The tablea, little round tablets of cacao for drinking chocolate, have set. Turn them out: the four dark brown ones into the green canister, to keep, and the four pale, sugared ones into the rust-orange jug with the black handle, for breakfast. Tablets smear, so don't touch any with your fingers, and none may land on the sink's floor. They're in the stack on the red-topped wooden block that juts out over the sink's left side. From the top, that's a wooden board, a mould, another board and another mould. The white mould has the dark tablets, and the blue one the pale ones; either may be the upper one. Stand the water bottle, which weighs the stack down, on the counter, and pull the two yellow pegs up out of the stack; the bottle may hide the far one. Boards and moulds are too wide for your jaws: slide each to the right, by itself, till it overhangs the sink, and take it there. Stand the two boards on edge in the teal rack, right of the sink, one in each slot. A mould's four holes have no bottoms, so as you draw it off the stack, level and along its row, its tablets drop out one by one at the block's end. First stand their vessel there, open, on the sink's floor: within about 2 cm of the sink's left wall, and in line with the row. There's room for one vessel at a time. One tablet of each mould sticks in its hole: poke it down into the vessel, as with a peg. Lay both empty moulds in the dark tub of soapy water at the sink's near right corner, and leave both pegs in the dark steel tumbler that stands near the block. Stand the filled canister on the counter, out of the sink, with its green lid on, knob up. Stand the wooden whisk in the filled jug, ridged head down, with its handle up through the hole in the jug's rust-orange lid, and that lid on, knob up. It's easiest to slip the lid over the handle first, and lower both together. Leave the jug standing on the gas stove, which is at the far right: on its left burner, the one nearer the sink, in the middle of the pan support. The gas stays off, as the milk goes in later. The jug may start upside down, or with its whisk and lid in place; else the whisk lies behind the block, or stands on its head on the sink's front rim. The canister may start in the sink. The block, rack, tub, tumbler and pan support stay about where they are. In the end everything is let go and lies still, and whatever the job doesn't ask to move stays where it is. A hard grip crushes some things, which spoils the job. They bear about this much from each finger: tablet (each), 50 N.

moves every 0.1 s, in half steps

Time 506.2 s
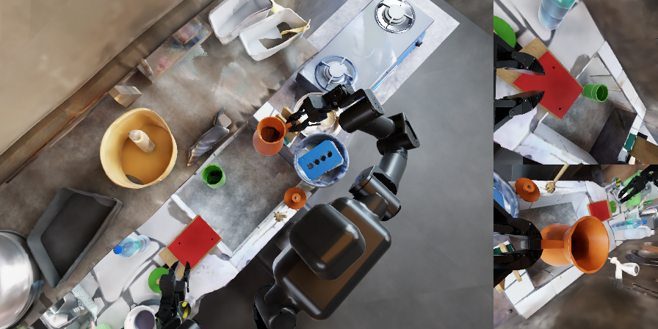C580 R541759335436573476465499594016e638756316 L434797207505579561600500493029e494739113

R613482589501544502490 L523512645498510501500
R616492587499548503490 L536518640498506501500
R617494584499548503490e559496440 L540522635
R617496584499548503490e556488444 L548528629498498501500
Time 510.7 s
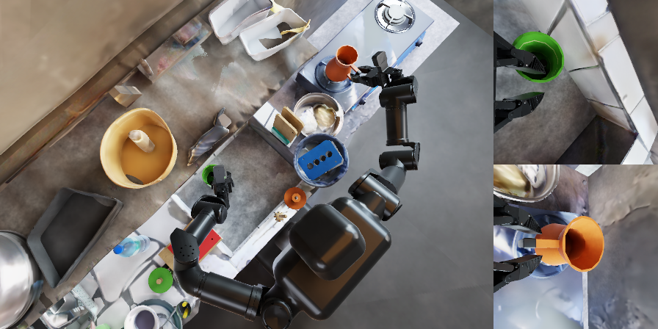C580 R626811419456572554575496566039e642766302 L468844302494582557599500511035e450732211

R502506499
R502504499
hold
hold
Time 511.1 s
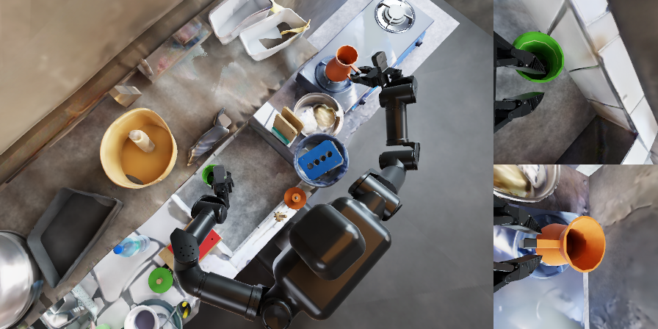C580 R627811419457573553575496566039e642766302 L468844302494582557599500511035e450732211

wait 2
L497512504
L495522507
L496536509
L497546511
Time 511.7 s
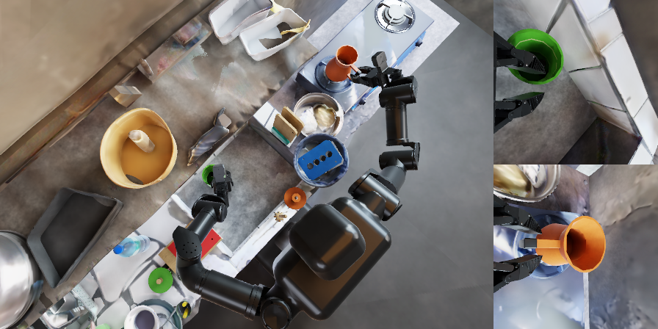C580 R627811419457573553575496566039e642766302 L467849304494582557599500511035e451735213

L500544509
L501536506
L500518504500500500465
L501506502500500500465
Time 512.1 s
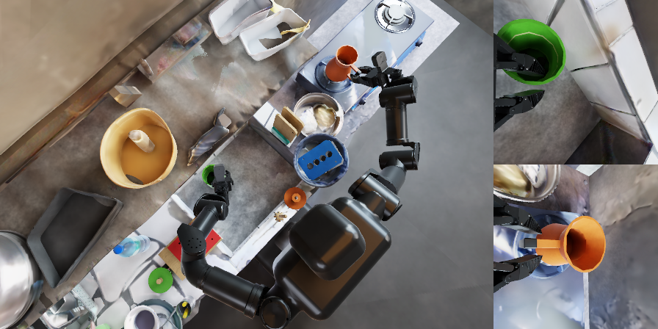C580 R627811419457573553575496566039e642766302 L467854305494582557599500511018e454740215

L500500500500500500474
L500500500500500500491
L500498500500500500491
L500498500500500500491
